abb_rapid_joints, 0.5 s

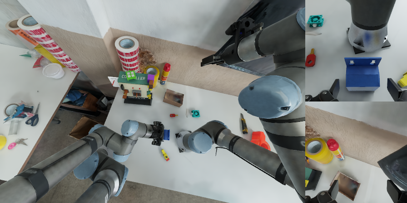R joints -71 -53 -111 -78 81 15, 374 -363 425, 49 0 -87, 1 -100 1, 87. L joints -126 -80 -155 -16 52 62, 79 -121 91, -16 -64 -75, -97 25 0, 87. Camera 69 6 762, 37 -13 -92, -15 -99 7
T_ROB_R: MoveAbsJ [-71.2,-53.2,-110.9,-77.9,81.0,15.3], vmax, fine, tool0;
T_ROB_R: g_MoveTo 87.0;
T_ROB_L: MoveAbsJ [-126.1,-80.4,-155.0,-16.4,52.0,61.7], vmax, fine, tool0;
T_ROB_L: g_MoveTo 86.7;

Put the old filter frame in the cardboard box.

T_ROB_L: MoveAbsJ [-124.5,-77.6,-154.3,-15.1,60.0,49.4], vmax, fine, tool0;
T_ROB_L: g_MoveTo 87.3;
